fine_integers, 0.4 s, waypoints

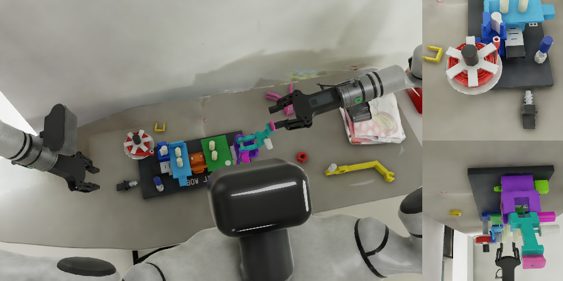R 331 -146 187, -2 96 -27, -100 -2 -1, 34. L 313 293 82, -1 -40 -92, -100 4 0, 36. Camera -61 85 870, 47 -9 -88, -20 -98 0
33104,-14595,18674,-14239,13906,10753,3397,31270,29336,8189,19507,-20321,4150,3597

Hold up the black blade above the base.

33103,-14586,18674,-14241,13902,10763,3302,31138,24616,2377,19498,-20322,4134,3732
